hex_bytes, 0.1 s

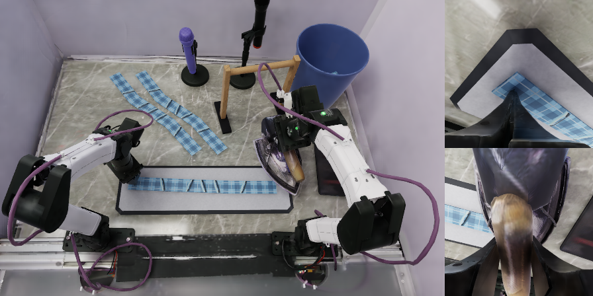R 235 819 475, -16 90 41, 95 2 31, 37. L -237 955 406, -12 99 11, 73 2 69, 0. Camera 980, 5 87 49, 100 -6 0

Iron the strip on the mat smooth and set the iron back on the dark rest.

8207477FF81A8037B5FFF800800800800800800FFF
